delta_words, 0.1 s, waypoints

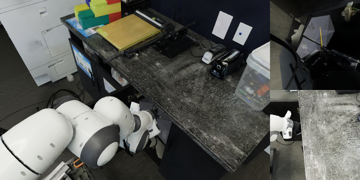R 121 929 607, 37 73 58, 22 -67 71, 6. Camera 763, 0 76 65, 100 0 0

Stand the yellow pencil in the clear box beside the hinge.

R left 4 down 2 away 22 tipnear 3 ccw 12 tipright 13 close 6
